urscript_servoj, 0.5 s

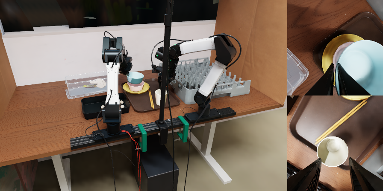R joints 38 71 53 -55 0 0, 205 -96 129, 23 18 -96, 61 -79 0, 50. L joints -18 120 96 -39 15 12, 477 51 113, 36 -38 -85, -59 -80 11, 6. Camera -823 367 688, 83 -27 -49, -31 -95 0
servoj([0.6641, 1.2411, 0.9188, -0.9531, -0.0064, -0.0004]) # right
rq_move(116) # right
servoj([-0.3229, 2.0942, 1.6830, -0.6727, 0.2698, 0.2168]) # left
rq_move(239) # left

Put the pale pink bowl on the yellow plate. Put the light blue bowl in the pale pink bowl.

servoj([0.6697, 1.1917, 0.9123, -0.9547, -0.0061, 0.0041]) # right
rq_move(113) # right
servoj([-0.3169, 2.1200, 1.7295, -0.6577, 0.3343, 0.1801]) # left
rq_move(255) # left
